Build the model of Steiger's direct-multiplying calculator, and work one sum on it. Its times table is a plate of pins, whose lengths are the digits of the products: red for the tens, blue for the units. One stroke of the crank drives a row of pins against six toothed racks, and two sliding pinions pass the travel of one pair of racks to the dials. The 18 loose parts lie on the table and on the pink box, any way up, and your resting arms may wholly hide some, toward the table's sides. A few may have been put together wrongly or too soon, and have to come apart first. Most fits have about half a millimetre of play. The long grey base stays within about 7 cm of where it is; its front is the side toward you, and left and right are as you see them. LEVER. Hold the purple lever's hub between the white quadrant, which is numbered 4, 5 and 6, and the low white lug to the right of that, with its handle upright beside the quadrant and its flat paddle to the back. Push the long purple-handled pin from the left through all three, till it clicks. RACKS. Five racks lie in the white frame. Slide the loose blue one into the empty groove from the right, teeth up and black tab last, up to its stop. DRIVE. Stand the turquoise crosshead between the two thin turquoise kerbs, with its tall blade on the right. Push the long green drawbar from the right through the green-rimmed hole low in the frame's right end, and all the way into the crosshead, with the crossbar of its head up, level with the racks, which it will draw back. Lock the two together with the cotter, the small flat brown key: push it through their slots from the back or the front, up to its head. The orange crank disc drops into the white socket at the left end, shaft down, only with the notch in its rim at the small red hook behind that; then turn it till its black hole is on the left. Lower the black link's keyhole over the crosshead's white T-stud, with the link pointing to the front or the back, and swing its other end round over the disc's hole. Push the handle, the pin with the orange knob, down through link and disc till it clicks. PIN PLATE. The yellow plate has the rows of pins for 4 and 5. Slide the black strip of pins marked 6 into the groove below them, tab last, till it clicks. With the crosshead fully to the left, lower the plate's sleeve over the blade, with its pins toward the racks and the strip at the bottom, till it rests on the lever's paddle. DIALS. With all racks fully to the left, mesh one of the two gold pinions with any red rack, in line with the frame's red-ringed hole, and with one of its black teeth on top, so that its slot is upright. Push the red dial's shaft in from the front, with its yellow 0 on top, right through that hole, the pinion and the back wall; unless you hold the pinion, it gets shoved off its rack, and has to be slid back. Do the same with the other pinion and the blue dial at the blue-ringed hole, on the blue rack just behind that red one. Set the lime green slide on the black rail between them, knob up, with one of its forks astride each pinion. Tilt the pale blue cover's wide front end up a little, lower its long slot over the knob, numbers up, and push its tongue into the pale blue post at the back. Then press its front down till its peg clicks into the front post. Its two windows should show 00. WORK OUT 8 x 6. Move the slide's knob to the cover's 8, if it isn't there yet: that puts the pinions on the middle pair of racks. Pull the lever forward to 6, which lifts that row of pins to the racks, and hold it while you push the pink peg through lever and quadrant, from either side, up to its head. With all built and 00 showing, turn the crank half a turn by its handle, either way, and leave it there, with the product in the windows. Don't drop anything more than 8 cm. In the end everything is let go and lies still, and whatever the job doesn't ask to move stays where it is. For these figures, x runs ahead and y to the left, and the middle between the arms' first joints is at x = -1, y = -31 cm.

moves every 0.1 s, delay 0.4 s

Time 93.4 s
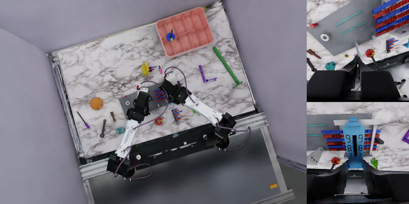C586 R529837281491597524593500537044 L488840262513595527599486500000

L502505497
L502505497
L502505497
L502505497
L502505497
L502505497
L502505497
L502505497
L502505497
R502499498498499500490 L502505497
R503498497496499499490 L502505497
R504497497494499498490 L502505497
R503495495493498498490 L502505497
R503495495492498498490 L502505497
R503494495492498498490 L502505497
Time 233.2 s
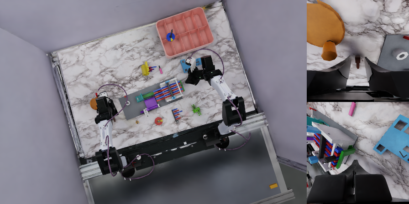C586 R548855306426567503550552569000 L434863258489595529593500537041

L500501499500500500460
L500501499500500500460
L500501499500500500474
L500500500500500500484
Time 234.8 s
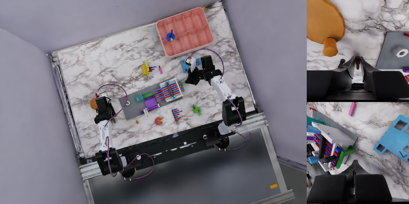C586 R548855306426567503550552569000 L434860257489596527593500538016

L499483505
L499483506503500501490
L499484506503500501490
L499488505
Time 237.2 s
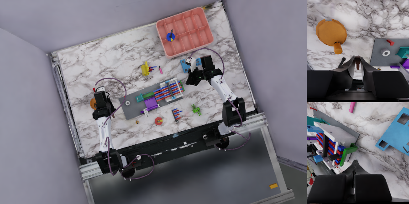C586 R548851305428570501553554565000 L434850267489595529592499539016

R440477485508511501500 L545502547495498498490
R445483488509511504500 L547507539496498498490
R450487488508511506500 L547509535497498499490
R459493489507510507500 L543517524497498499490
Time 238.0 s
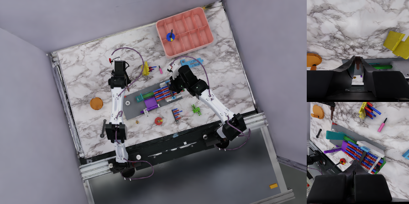C586 R520831292432572513560544567000 L458847307492595531592495538016

R486498497504503505500 L506522480498499502490
R489494500504502504500 L505507485501500501490
R490490503505502505500 L506491492504500500490
R491489504505501505500 L506485497505500500490
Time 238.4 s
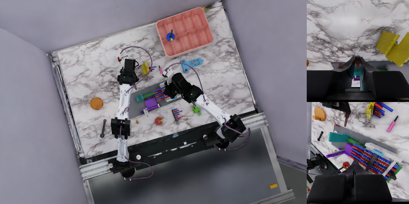C586 R513836287431570517561545565000 L467858306491597524592498539016

R492489504505501504500 L505488499504501500490
R492489503504501504500 L504491500503501500490
R492488503504501504500 L503491500503501501490
R493489503504500504500 L503491499503501501490
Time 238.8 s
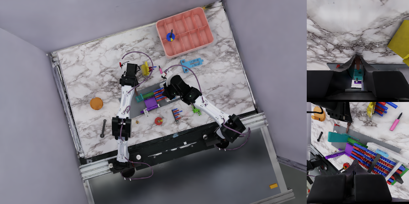C586 R512837286431570517562545564000 L467862301491597521592500540016

R495492503503500503500 L503491499503501501490
R497496502 L503491499
L502492501
L500495502
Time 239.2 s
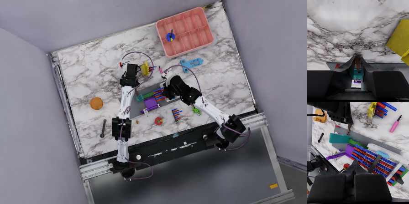C586 R511836286430568519561545565000 L468862301491597521592500540016

hold
L499503499
L499504499
L499503499
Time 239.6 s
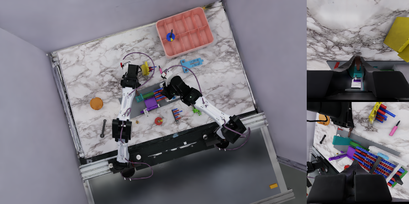C586 R510834287428566521560545566000 L469859301490597524592500539016

L499503499
L499503499
L499503499
L499503499
L499503499
L499503499
L499503499
L499503499
L500503499
L500503499
L500503499
L499503499
L500502499
L500503499
L502504497
L503505496
L503505496
L503502500
L504499503
L504498503
L504498503
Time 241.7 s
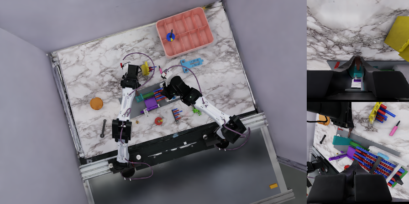C586 R510834287428566521560545566000 L469860299490597523592500539016

L504498503
L503498503
L503498502
L502498501
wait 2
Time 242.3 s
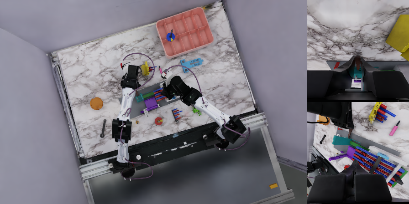C586 R510834287428566521561545566000 L469861299490597523592500539016

hold
hold
L500497501502501501490
L500496501504501502490
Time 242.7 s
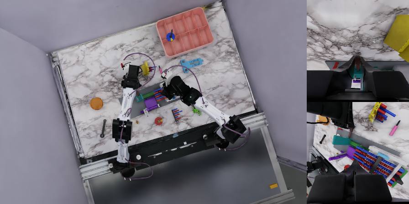C586 R510834287428566521561545566000 L470861300490597524592500539016

L500496501503501502490
L501492502503501501490
L502490500
L503490498
L503490496
L504490493
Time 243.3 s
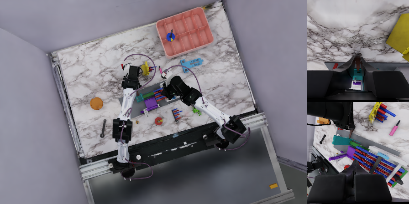C586 R510834287428566521561545566000 L469862299489596524592501539016

L503491493
L503492494
L504492494
L504492494
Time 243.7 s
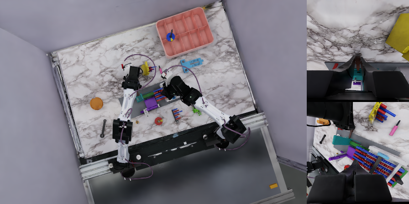C586 R510834287428566521561545566000 L469862299488596526592501539016

L504492493
L503492494
L503492494
L503493494
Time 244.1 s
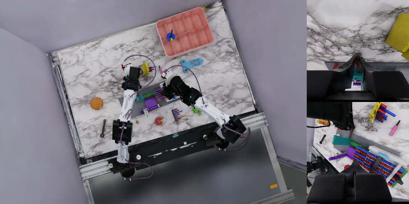C586 R510834287428566521561545566000 L469862299488595527592501539016

L502496494
L501499495
hold
hold
L498500502
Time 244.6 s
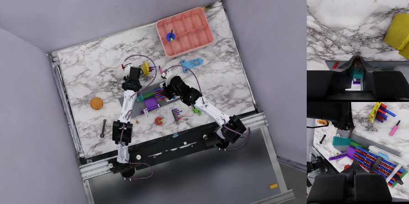C586 R510834287428566521561545566000 L470860299488595528592501538016

L498500502
L498500502
L498500502
L499500502
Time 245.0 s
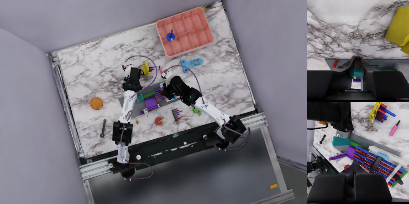C586 R510834287428566521561545565000 L471860297488596526593501538016

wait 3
L501500499
L503500496501499499490
L504500493
L504501490500499500490
L503499495
L503499498
L503500498
L503499498
L503499498
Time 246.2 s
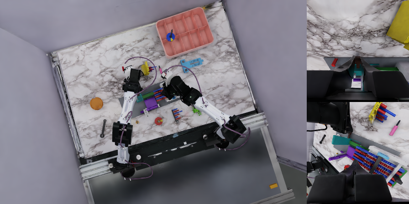C586 R510834287428566521561545565000 L471860295489596525592500539016

L503499498
L502499498
hold
hold
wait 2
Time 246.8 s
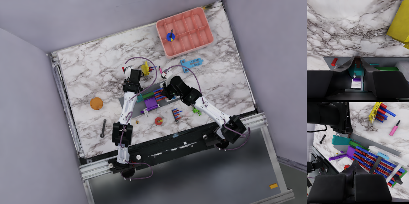C586 R510834287428566521561545565000 L471860295489596526592501539016

hold
hold
hold
L499500502
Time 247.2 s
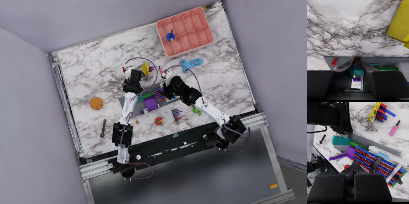C586 R510834287428566521561545565000 L472860294488596526592501539016

L498500502501500500514
L497499502501500500511
L497499502501500500510
L497500502
L496497503
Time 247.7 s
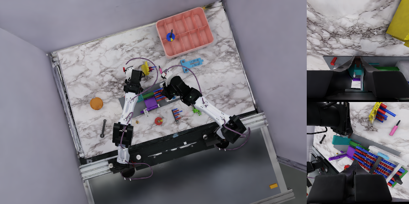C586 R510834287428566521561545565000 L472860294488596526592501538016

L494494504500499501500
L494487505
L495480507
L496477511
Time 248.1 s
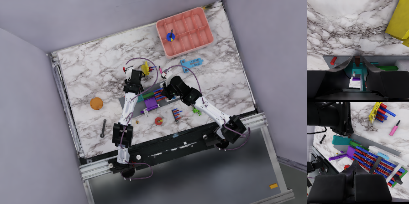C586 R510834287428566521561545565000 L472859294489596526592500538027

L496478511
L495486508
L495492505
L495496505
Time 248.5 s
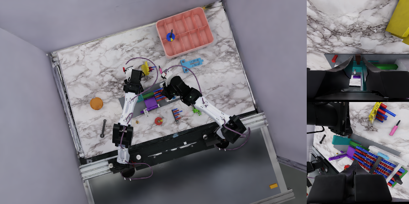C586 R510834287428566521561545565000 L472857294489596525592501538027

L495497506
L495496508
L495496508
L496497507
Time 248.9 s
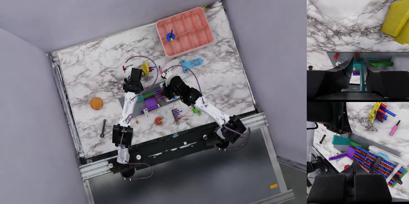C586 R510834287428566521561545565000 L472853295489596525592501538027

L497501505
L498504501
L499504501
L499505500
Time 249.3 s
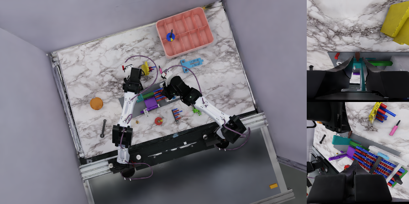C586 R510834287428566521561545565000 L472852296489596527592500539027

L499504500
L499505500
L499505500
L499505500
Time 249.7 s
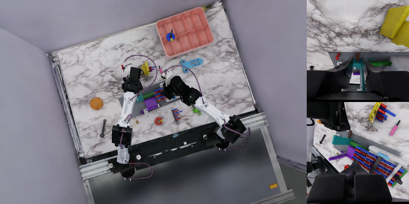C586 R510834287428566521561545565000 L471851296489596527592500539027

L499504500
hold
hold
hold
hold
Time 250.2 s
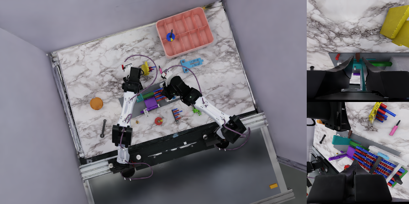C586 R510834287428566521561545565000 L471852296488596526592501538027

L502503500498497495479
L504506500496495490479
L503510502495491485480
L502513503493488482500
L503515502493489483500
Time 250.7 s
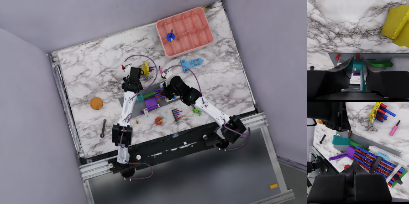C586 R510834287428566521561545565000 L471852296488596526592501539023

L504515503495490485500
L508513497496494490500
L511510495497497493500
L512506495498499495500
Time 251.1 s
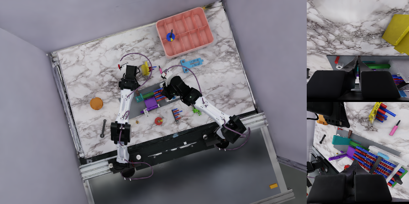C586 R510834287428566521561545565000 L469856298495597523589494545000

L511506495498499496500
L510506495498499496500
L509506496498499497500
L509506495498499497500
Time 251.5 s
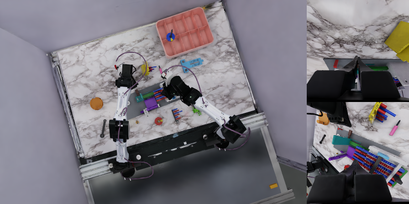C586 R510834287428566521561545565000 L468859299500598519586490551000

L509505496498499497500
L507505496498499497500
L505505496
L504505496
L503503497
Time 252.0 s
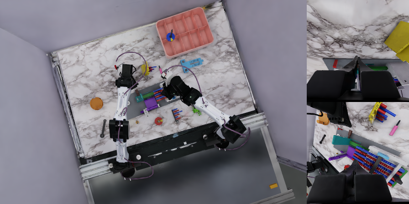C586 R510834287428566521561545565000 L468859299501598519585489551000

L502501499
hold
hold
hold
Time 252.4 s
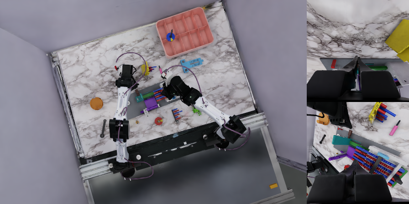C586 R510834287428566521561545565000 L469860298503598518584488553000

hold
hold
L501499499501500500500
L503499497
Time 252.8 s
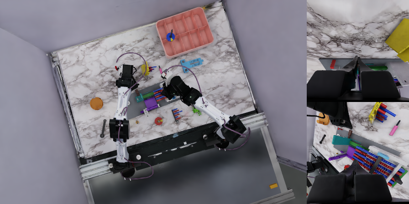C586 R510834287428566521561545565000 L470860298503598518584488553000

L505498492
L506494490
L506489488
L507484484
L507485484500501500500
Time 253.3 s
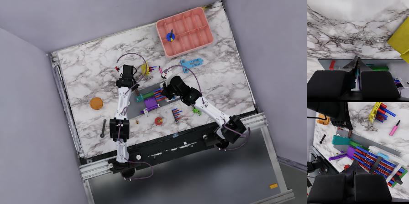C586 R510834287428566521561545565000 L470862297503599516584489552000

L505485489
L504486490
L504486490
L504486490
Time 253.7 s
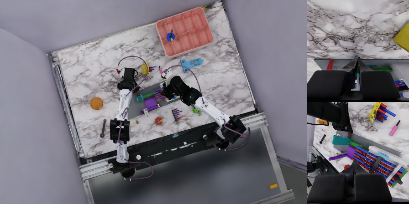C586 R510834287428566521561545565000 L471864294503598518584488552000

L504486490
L504486489
L504486489
L503487490
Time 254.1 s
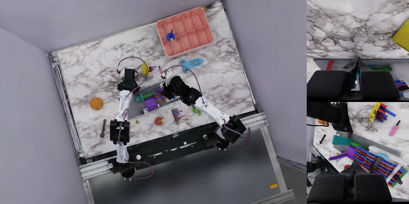C586 R510834287428566521561545565000 L471864294502598519584488552000

L503490490497500499500
L501495494
L500500495497500499500
L500501496
L500501496
L500501496
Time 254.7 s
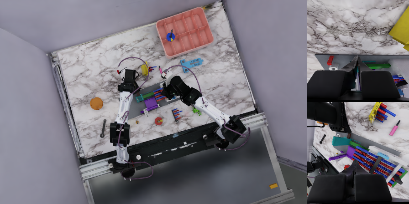C586 R510834287428566521561545565000 L472860293503598520585487552000

L500501496
L500501496
L500502496
L500502496
L500503497
L500503497
L497500500
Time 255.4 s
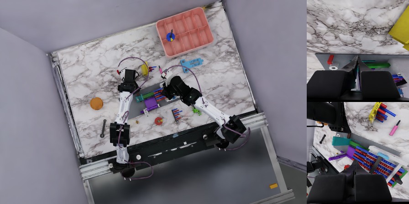C586 R510834287428566521561545565000 L472860293503598520584487552000

L493497503497500500500
L493491506499500500500
L493488508
L492493517506500503500
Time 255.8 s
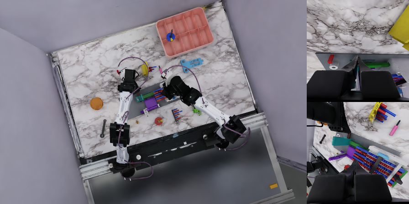C586 R510834287428566521561545565000 L472859292503598519584487552000

L491495527511499504500
L491500530513499504500
L490501531513499504500
L491501533514499505500
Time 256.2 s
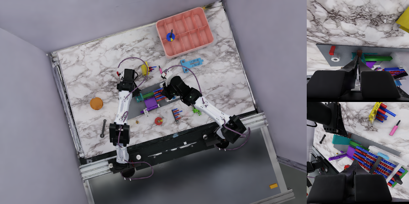C586 R510834287428566521561545565000 L473856287507599508584490553000

L491501533514499505500
L491501533514499505500
L493501532514500504500
L495501529512500502500
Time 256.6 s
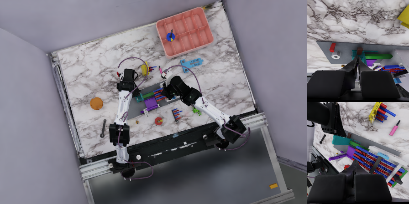C586 R510834287428566521561545565000 L473855286507600506584491553000

L497501524510500501500
L498501519508500500500
L499500514506500500500
L501499509504500499500
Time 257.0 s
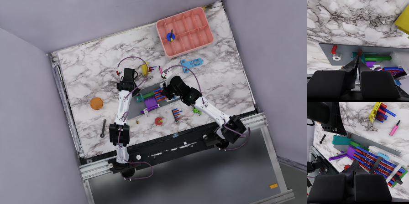C586 R510834287428566521561545565000 L472855288504599510585491553000

L501499504
L501499501
hold
hold
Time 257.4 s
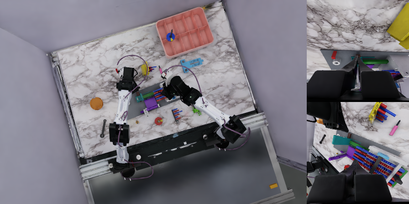C586 R510834287428566521561545565000 L471855293503599517585489552000

L501500498
L501500498
hold
hold
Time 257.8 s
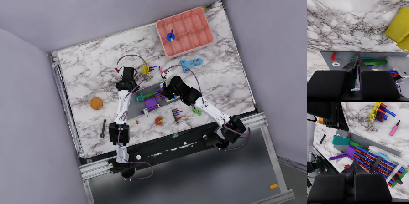C586 R510834287428566521561545565000 L471855294503598518585488552000

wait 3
L496495496498500501500
L491490494497500501500
L477480494496496503537
L465472494496491504537
L447470489496478509540
L433472481495467513540
L426475470494459517540
L423469465496455520534
L427464462498455521514
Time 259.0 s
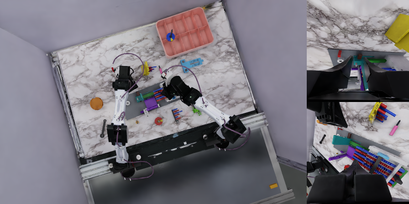C586 R510834287428566521561545565000 L463849295501598517581489557039

L432463458499457521507
L439470457499460520500
L444477457499463519500
L453491463499469517500
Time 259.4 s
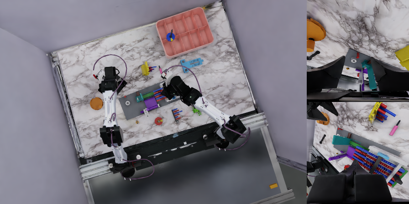C586 R510834287428566521561545565000 L443846289484598509558502581084

L460501469500474515500
L475513478500484511500
L485521487501491507500
L491520493502496506500
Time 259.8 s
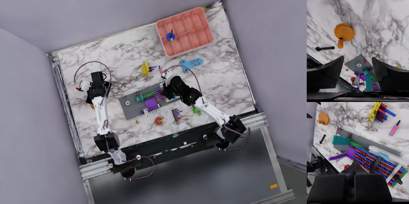C586 R510834287428566521561545565000 L424838280467594500523508597088

L492516495503498505500
L491509495502498505500
L490504493501497505500
L491498494501498505500
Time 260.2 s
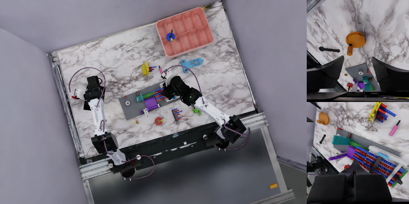C586 R510834287428566521561545565000 L418845273462592491508513599088

L494497494500498504500
L495496493500499504500
L496495493500499504500
L496496493500499504500
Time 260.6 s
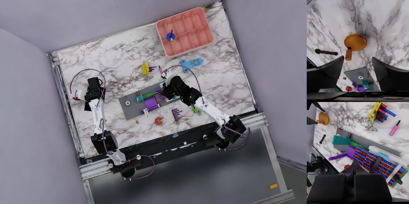C586 R510834287428566521561545565000 L417850273462592491507512599088

L496495492500499504500
L496494494500499504500
L497493497501499503500
L497494500
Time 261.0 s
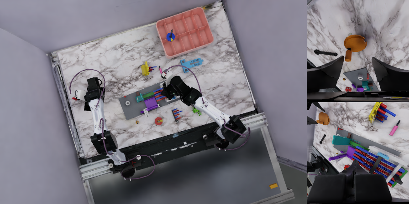C586 R510834287428566521561545565000 L416850273461592491507512599088

hold
hold
L501503500
L501502500
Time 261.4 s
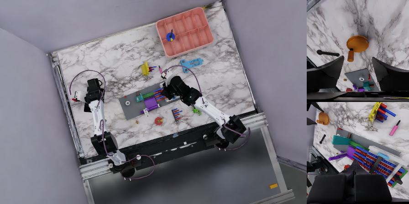C586 R510834287428566521561545565000 L415849271458591491506512599088

L501502500
L501502500
L501502499
L501502500
